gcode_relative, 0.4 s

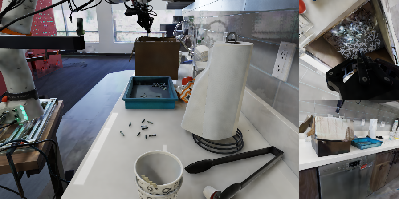R 709 322 316, 36 17 -92, -62 78 -10, 5. Camera 383 -968 380, 23 89 -39, 97 -25 0

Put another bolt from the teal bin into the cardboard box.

G91 G1 X0.5 Y-0.2 Z0.5 A0.0 B0.0 C0.0 S0.0
